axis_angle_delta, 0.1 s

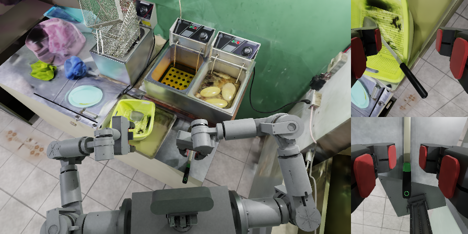R 335 -89 92, 4 1 -100, -34 -94 -2, 52. L 448 251 153, 34 -3 -94, -94 8 -34, 106. Camera -14 12 1239, 47 -2 -88, -7 -100 -2

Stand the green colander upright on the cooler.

right position: 4.1 -2.9 0.8; rotation: 0.08 -0.64 0.76 7.2; gripper: 7.5
left position: 0.0 0.0 0.0
